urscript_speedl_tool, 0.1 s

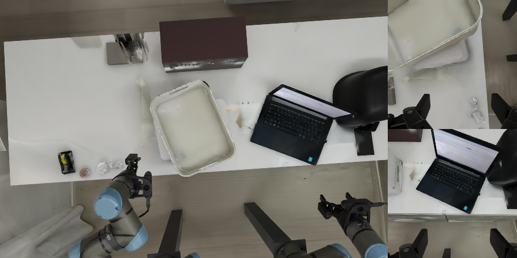R 508 1146 -198, -2 89 45, 100 -2 8, 88. L -203 1171 -109, 13 97 21, -1 21 -98, 88. Camera 1552, 0 100 4, 100 0 0

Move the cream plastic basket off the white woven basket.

speedl(in_tool([0.000, 0.000, 0.000, 0.00, 0.00, 0.00]), a=5) # right
rq_move(0) # right
speedl(in_tool([0.029, -0.112, 0.093, -0.20, 0.05, 1.16]), a=5) # left
rq_move(0) # left
